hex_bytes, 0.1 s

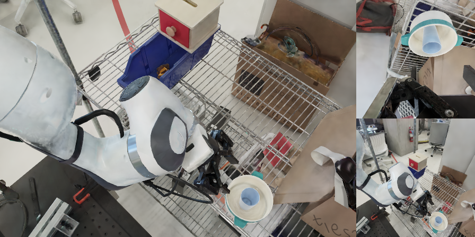R 124 754 266, 59 78 -21, 34 -1 94, 73. Camera 925, 0 87 49, 100 0 0

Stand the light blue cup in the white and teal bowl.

8008008008008008002C0
